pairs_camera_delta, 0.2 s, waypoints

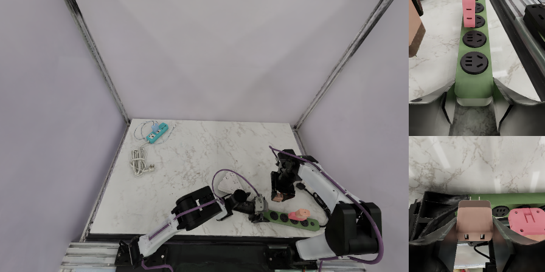R 337 280 785, -2 63 77, 98 18 -12, 42. L 296 372 804, 97 24 -1, -19 76 -62, 45. Camera 876, 3 -62 -79

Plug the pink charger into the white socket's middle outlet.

R: position x=+0 y=-48 z=+26 rotation rx=-0.7 ry=+4.5 rz=+8.1 grip=-42 | L: position x=+5 y=-12 z=-12 rotation rx=+0.9 ry=+2.2 rz=-1.1 grip=-45
